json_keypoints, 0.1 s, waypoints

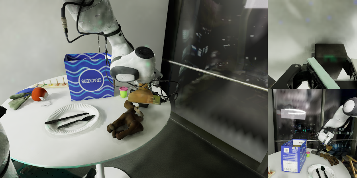R 606 -150 20, 46 12 -88, -26 97 0, 50. Camera -57 -361 435, 83 34 -44, 40 -92 4
{"arm": {"points": [551.2, -164.4, 125.9, 615.1, -183.6, 20.2, 597.0, -116.3, 20.0]}}

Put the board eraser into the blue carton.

{"arm": {"points": [533.3, -163.9, 196.8, 591.2, -163.6, 90.6, 583.4, -134.8, 90.7]}}
